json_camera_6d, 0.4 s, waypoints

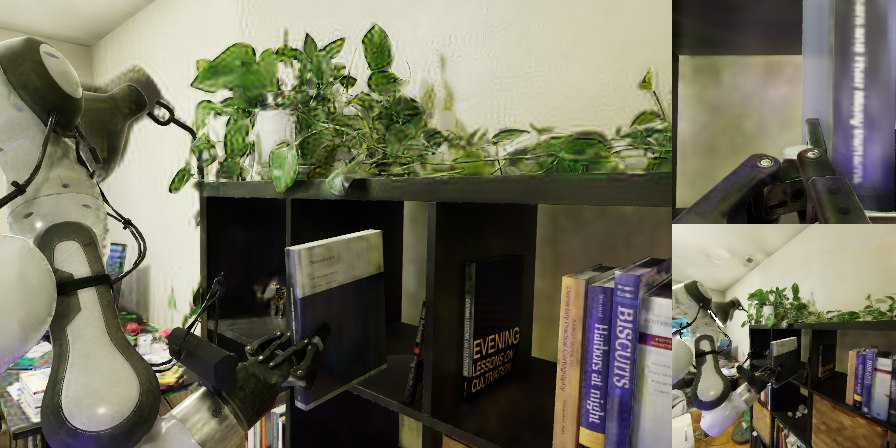R -29 155 657, 66 -47 59, 69 7 -72, 26. Camera 346, 1 -100 -7
{"arm": {"position": [-0.029, 0.155, 0.657], "rotation": [-0.303, -0.878, -0.370, 0.690, 0.066, -0.721], "gripper": 0.026}}

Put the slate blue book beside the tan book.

{"arm": {"position": [-0.009, 0.165, 0.592], "rotation": [-0.317, -0.870, -0.377, 0.696, 0.056, -0.716], "gripper": 0.000}}
